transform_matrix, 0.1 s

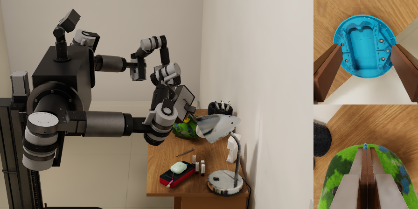R 541 99 99, 60 21 -77, -41 -75 -52, 0. L 436 405 63, 13 -17 -98, -65 73 -22, 45. Camera 376 -1780 1083, 0 90 -43, 100 0 0
right matrix: 0.690 -0.411 0.596 0.541 -0.628 -0.749 0.211 0.099 0.360 -0.520 -0.775 0.099; gripper: 0.000
left matrix: -0.750 -0.649 0.128 0.436 -0.661 0.730 -0.174 0.405 0.019 -0.216 -0.976 0.063; gripper: 0.045

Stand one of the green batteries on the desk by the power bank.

right matrix: 0.679 -0.423 0.600 0.540 -0.640 -0.742 0.201 0.098 0.360 -0.520 -0.775 0.099
left matrix: -0.877 -0.442 0.187 0.443 -0.480 0.804 -0.350 0.375 0.004 -0.397 -0.918 0.076; gripper: 0.053
